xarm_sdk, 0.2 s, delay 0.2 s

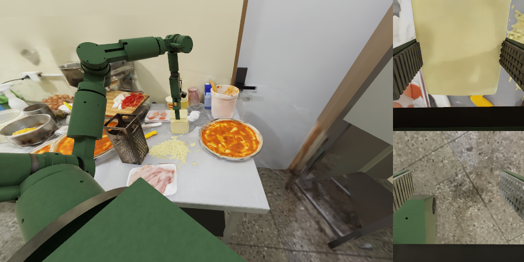R 371 -435 -85, 30 -1 -95, 1 -100 1, 85. L 578 496 109, 0 0 -100, -81 -58 0, 72. Base. Head 35 38. Camera 99 34 504, 64 45 -62, 57 -82 -1
right.set_servo_cartesian([370.6, -435.0, -85.0, 179.3, -17.5, 0.9])
right.set_gripper_position(850)
left.set_servo_cartesian([577.7, 496.1, 109.3, 179.8, 0.2, -54.3])
left.set_gripper_position(715)
base.move(0.0, 0.0, 0.0)
head.move(35.0, 37.9)

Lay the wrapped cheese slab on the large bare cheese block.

right.set_servo_cartesian([370.6, -434.9, -85.2, 179.3, -17.5, 0.9])
left.set_servo_cartesian([579.8, 492.7, 93.5, 180.3, -0.4, -55.0])
left.set_gripper_position(620)
head.move(34.9, 37.8)
